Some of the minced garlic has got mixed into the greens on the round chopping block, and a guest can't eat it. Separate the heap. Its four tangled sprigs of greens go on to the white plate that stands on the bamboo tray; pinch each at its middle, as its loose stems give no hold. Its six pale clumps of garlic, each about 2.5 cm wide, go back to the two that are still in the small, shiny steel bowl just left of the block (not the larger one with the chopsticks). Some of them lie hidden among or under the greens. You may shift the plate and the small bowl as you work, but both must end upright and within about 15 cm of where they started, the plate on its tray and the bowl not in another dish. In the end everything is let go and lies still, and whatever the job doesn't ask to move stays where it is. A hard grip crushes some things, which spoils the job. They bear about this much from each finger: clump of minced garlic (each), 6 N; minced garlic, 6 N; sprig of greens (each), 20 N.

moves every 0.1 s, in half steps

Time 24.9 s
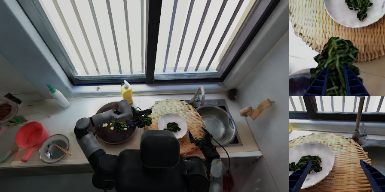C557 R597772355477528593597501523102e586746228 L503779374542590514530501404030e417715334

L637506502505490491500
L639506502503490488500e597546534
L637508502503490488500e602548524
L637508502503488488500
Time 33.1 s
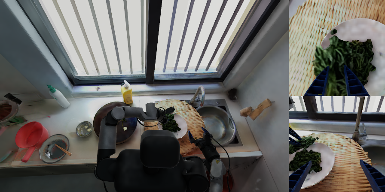C557 R597772355477528593597501523102e586746228 L550789383551583524542501409029e459701345

L534582500498494500500
L512560499
L502530504e500534498
L498512500e494520499
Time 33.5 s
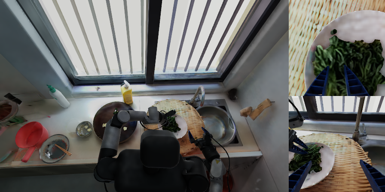C557 R597772355477528593597501523102e586746228 L553800383550583524543500410029e464710345

hold
hold
hold
L500496502500500498518
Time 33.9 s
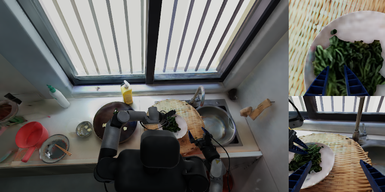C557 R597772355477528593597501523102e586746228 L553800383550583524543500410032e463710345

L500494502500500498518
L490466501500512502512
L480440502501524506500
L438424511503536508500
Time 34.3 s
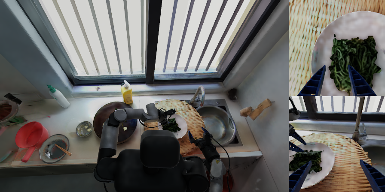C557 R597772355477528593597501523102e586746228 L549792383551584518530502405046e458707345

L405426507503548510500
L374452513501544510500e400500496
L370478511501542508500e406516491
L364496508499540510500
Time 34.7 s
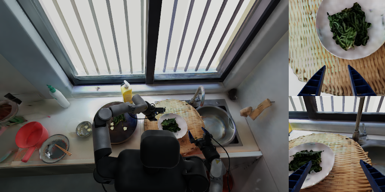C557 R597772355477528593597501523102e586746228 L523784384547588502494506400046e440705345

L364496510501538510500
L362496512501540510500
L362496512501540510500
L364494512501538508500e463508488
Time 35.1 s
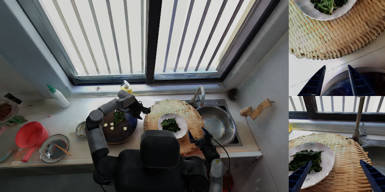C557 R597772355477528593597501523102e586746228 L495783386538592490462505408046e430706342

L362496512501540510500e471506489
L362500512503540510500
L364500512503540510500
L362504512501540510500
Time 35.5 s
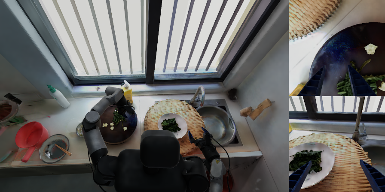C557 R597772355477528593597501523102e586746228 L466783388526595481434503425046e427706341

L364508510501538510500
L396508508501528510500
L425506505501522508500
L466502502502512504500
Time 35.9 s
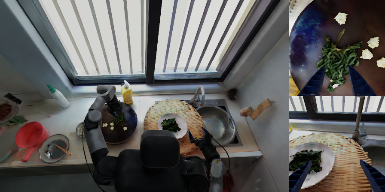C557 R597772355477528593597501523102e586746228 L447785389517596478420500440046e428706341

L488500501
hold
hold
hold
L500522500
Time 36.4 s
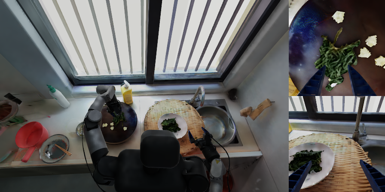C557 R597772355477528593597501523102e586746228 L446785390516596478420500440046e428706341

L502546498
L505554491498498500494
L505546489498500500494
L503526492500500500489
